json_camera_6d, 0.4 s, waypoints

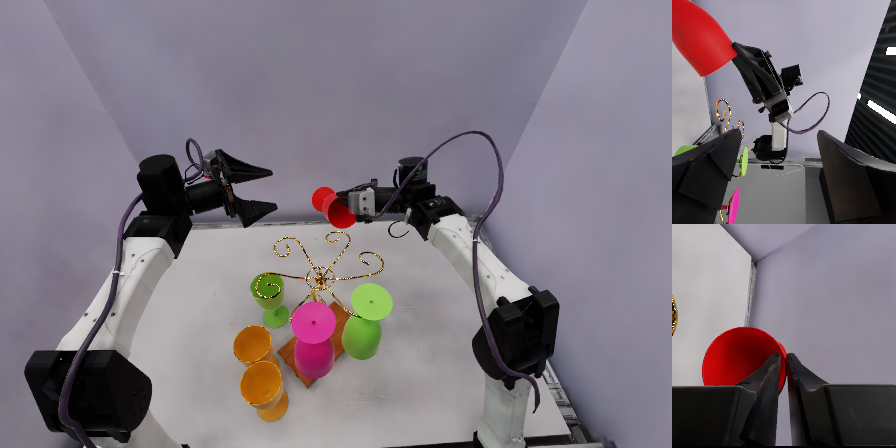R 10 -64 728, -96 -3 29, -4 -97 -24, 5. L -138 -70 617, 87 -32 37, 2 -73 -68, 78. Camera 831, 0 -69 -72
{"right": {"position": [0.010, -0.064, 0.728], "rotation": [-0.289, 0.243, -0.926, -0.039, -0.969, -0.242], "gripper": 0.005}, "left": {"position": [-0.138, -0.070, 0.617], "rotation": [-0.492, -0.598, 0.633, 0.017, -0.733, -0.680], "gripper": 0.078}}

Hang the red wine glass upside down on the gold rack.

{"right": {"position": [0.022, -0.065, 0.600], "rotation": [-0.202, 0.667, -0.717, -0.043, -0.737, -0.674], "gripper": 0.000}, "left": {"position": [-0.105, -0.092, 0.642], "rotation": [-0.389, -0.654, 0.649, 0.011, -0.707, -0.707], "gripper": 0.079}}
